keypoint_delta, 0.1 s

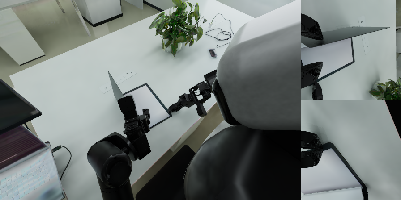R 123 785 431, -66 74 -11, -73 -67 -13, 0. L -60 569 306, -8 66 75, 96 -16 25, 49. Camera 798, 0 83 55, 100 0 0

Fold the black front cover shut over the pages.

R501502498504505501498499500 L525505513509501498496491508
